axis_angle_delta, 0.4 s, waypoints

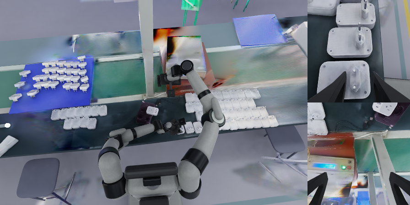R 561 -132 364, 34 1 -94, -1 100 1, 89. L 388 -217 45, 7 -71 -70, -100 -9 -1, 37. Camera -138 -11 1255, 54 -2 -84, -7 -100 -2

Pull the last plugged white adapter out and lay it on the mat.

right position: 0.0 0.0 0.0; rotation: -0.61 0.48 0.63 0.1; gripper: 9.0
left position: 0.6 6.1 6.7; rotation: 0.75 0.29 0.59 1.1; gripper: 3.8
